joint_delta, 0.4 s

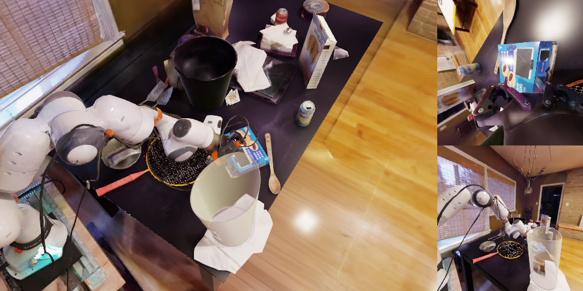R joints -11 47 -4 -103 13 188 -95, 752 -215 77, 58 -20 -79, -74 26 -61, 77. Camera 236 -654 1174, 37 38 -85, 72 -69 0

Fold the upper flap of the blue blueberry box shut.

R505490502458502534501447
